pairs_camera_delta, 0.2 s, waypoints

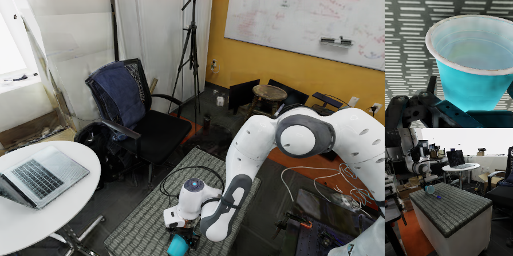R -53 496 837, -18 88 45, 85 37 -38, 88. Camera 951, 6 -78 -62

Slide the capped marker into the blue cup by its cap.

position x=+1 y=-15 z=-5 rotation rx=-0.1 ry=+0.0 rz=+0.1 grip=-1
